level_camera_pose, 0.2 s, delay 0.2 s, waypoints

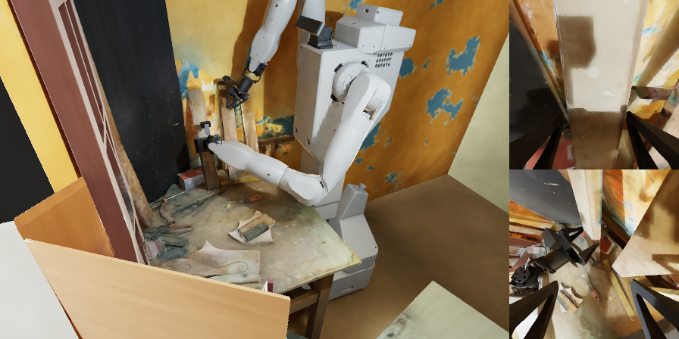R -110 569 1364, -56 80 -20, 26 40 88, 90. L -242 737 1306, -37 43 83, 92 2 40, 75. Camera 981, 0 56 83, 100 0 0
R472642591444580480526540588090 L440684577463543583592502540075

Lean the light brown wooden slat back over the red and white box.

L440684576463544582591502541090
